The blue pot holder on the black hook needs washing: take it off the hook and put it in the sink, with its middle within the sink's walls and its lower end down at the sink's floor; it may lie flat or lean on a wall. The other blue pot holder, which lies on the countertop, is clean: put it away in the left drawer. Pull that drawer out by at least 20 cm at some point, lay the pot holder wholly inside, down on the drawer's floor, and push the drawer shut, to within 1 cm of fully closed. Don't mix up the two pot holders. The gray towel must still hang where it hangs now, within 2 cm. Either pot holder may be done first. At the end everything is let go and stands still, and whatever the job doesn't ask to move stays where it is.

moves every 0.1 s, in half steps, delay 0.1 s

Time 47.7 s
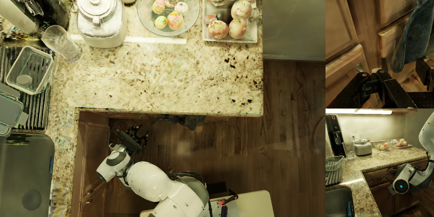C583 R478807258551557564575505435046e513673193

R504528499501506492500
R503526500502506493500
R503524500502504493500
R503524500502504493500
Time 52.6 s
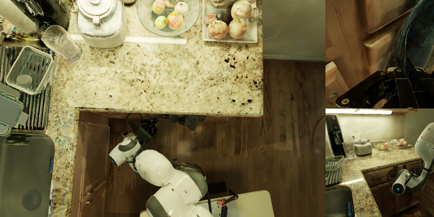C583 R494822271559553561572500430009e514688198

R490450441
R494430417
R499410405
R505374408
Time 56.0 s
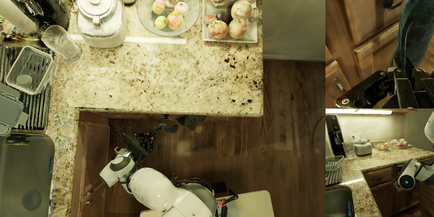C583 R489797251558555560572500431009e517662189

hold
R489488496500494500491
R479478494500490500491
R449448482502478499491
R426418476502466499491
R408390470503456497491
R405372464503452497491
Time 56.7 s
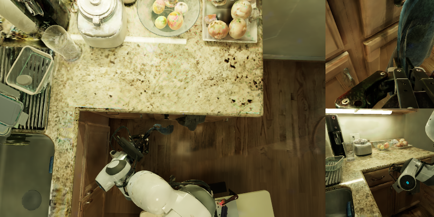C583 R481793249552556564577500437009e516660187

R406366461503448497491
R407366460503448497491
R412372459502448499491
R413376457502448499491
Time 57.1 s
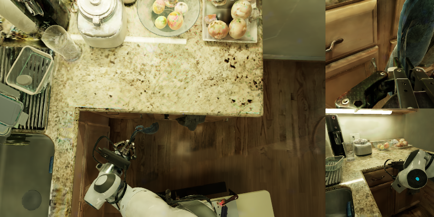C583 R461774243535556575591501458009e517649178

R412378459502446499491
R412376459503446497491
R413378457503448497491
R414380459503448497491
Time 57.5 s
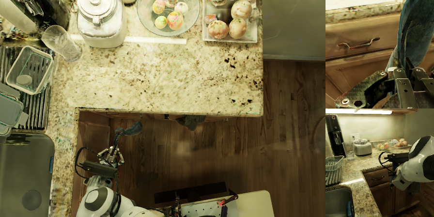C583 R444757237515556582598501481009e521640168

R416382458503448497491
R417386459503448497491
R416386461503448497491
R414386459503448497491
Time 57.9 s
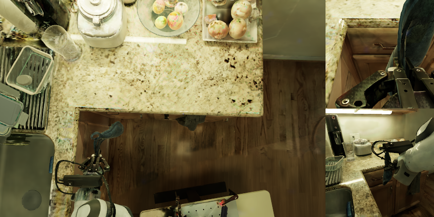C583 R429743231498556583600502502009e524634161

R410388460503450497491
R406388461505450496491
R410412463503454497491
R415434463503458497491
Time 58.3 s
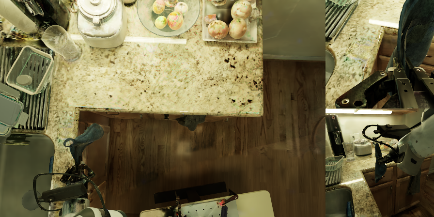C583 R412725224476555580596501528009e527630154

R420454465502460499491
R441472476502470499491
R438482476500470497491
R427490472500468497491
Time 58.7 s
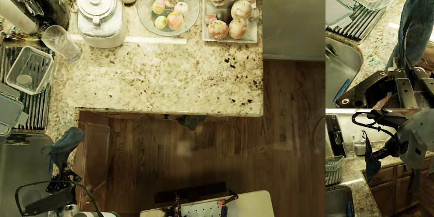C583 R402719219465554576591501542009e527629154

R413492463499464498491
R427498472499472498491
R423498470499470498491
R415498466500468500491
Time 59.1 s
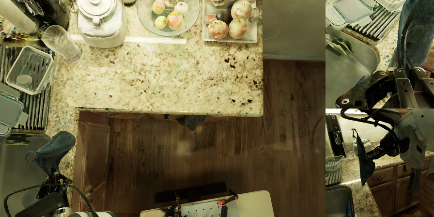C583 R393717215456555571585500553009e525631156

R403494461500462500491
R419496468500468500491
R416498468497468500491
R411498464497466500491
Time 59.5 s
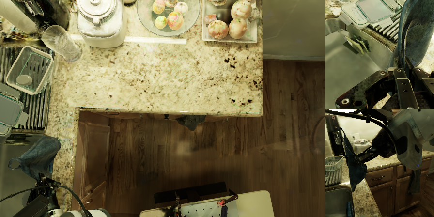C583 R383716210447554565578500563009e523634160

R402496459500462500491
R422498468500470500491
R424516467497472497491
R421530464495472494491
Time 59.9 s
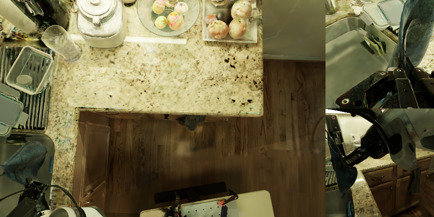C583 R372715205439555557568500573009e518639165

R417538462494470492491
R420556462490474490491
R425572466487478487491
R428584466486480486491
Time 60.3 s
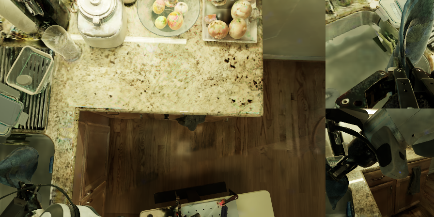C583 R363720201436559550560498580009e513645170

R446564475488484489491
R447564476488486489491
R447566476488486489491
R442572473489484486491
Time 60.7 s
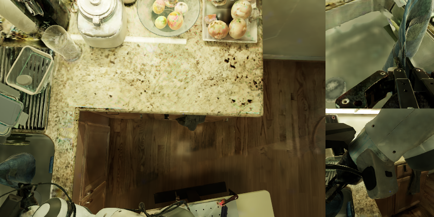C583 R356732197438566541554499584009e506656174

R451556475491488489491
R451564475490490488491
R451570475490490485491
R449578472489488483491
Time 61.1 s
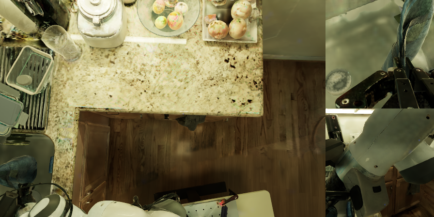C583 R351742194440572535550499587009e500664176

R454562476491490486491
R461570475490492485491
R467576475489494483491
R470584473488494482491
